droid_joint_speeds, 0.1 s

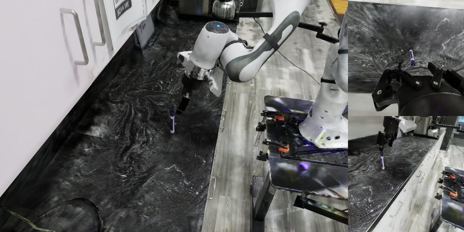R joints 1 7 15 -130 -17 153 29, 585 159 144, 32 -2 -95, 2 100 -1, 87. Camera 461 967 815, 14 -74 -66, -98 -18 0

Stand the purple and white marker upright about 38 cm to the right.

[0.05, 0.33, -0.11, 0.12, -0.25, 0.20, 0.17, 0.00]
